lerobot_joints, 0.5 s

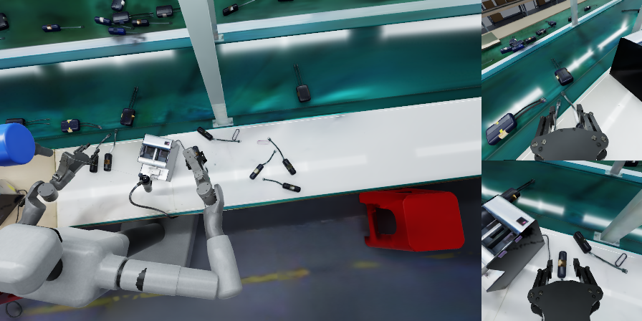R joints 6 82 -30 -111 64 20 10, 453 -282 148, 64 43 -63, 59 -81 5, 41. L joints 27 33 6 -130 -21 31 2, 409 181 128, 86 -29 -42, -38 -92 -12, 42. Camera 278 -523 1412, 14 2 -99, 16 -99 0
{"right_j1.pos": 6.1, "right_j2.pos": 82.4, "right_j3.pos": -29.6, "right_j4.pos": -110.6, "right_j5.pos": 64.3, "right_j6.pos": 20.5, "right_j7.pos": 9.6, "right_grip.pos": 57, "left_j1.pos": 27.3, "left_j2.pos": 32.9, "left_j3.pos": 6.0, "left_j4.pos": -129.8, "left_j5.pos": -20.5, "left_j6.pos": 30.8, "left_j7.pos": 2.4, "left_grip.pos": 58}

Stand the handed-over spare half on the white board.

{"right_j1.pos": -2.6, "right_j2.pos": 81.2, "right_j3.pos": -34.2, "right_j4.pos": -108.5, "right_j5.pos": 65.9, "right_j6.pos": 11.2, "right_j7.pos": 1.2, "right_grip.pos": 70, "left_j1.pos": 27.3, "left_j2.pos": 32.9, "left_j3.pos": 6.0, "left_j4.pos": -129.8, "left_j5.pos": -20.5, "left_j6.pos": 30.8, "left_j7.pos": 2.4, "left_grip.pos": 59}
